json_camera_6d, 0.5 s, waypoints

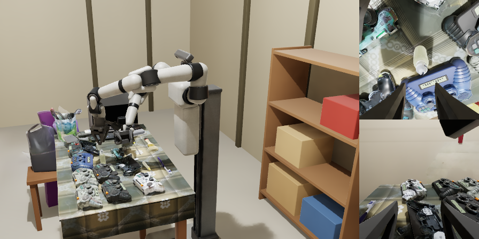R -273 105 1791, 34 15 -93, -94 13 -32, 51. L -394 111 1753, 0 94 34, -20 33 -92, 34. Base. Camera 830, 0 -94 -34
{"right": {"position": [-0.273, 0.105, 1.791], "rotation": [-0.069, -0.980, -0.187, -0.940, 0.127, -0.318], "gripper": 0.051}, "left": {"position": [-0.394, 0.111, 1.753], "rotation": [0.980, 0.070, -0.189, -0.201, 0.334, -0.921], "gripper": 0.034}, "base": [0.000, 0.000, 0.000]}

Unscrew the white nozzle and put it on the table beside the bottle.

{"right": {"position": [-0.273, 0.105, 1.790], "rotation": [-0.068, -0.980, -0.186, -0.940, 0.126, -0.317], "gripper": 0.052}, "left": {"position": [-0.395, 0.159, 1.773], "rotation": [0.978, 0.062, -0.197, -0.206, 0.346, -0.915], "gripper": 0.035}, "base": [0.000, 0.000, 0.000]}
